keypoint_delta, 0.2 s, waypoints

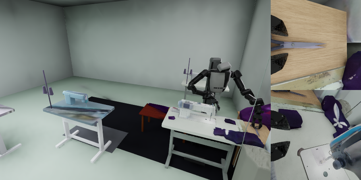R 1146 971 1821, 5 65 -76, -71 56 43, 28. L 1491 1061 1527, -25 81 -53, -90 0 43, 42. Camera 1077, 0 34 94, 100 0 0

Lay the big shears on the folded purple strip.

R500500500504497498497502502 L500505501497500502505500498
